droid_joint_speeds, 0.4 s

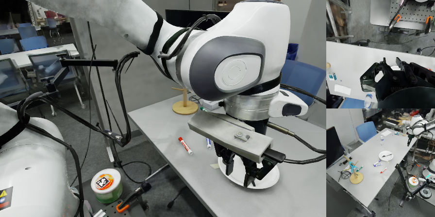R joints -6 -23 -13 -151 -11 129 -19, 368 -145 260, -2 -6 -100, -13 99 -6, 42. Camera 82 -313 622, 44 74 -51, 84 -54 -6

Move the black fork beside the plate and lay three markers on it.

[0.13, 0.34, 0.00, 0.15, 0.13, 0.19, -0.24, 0.53]
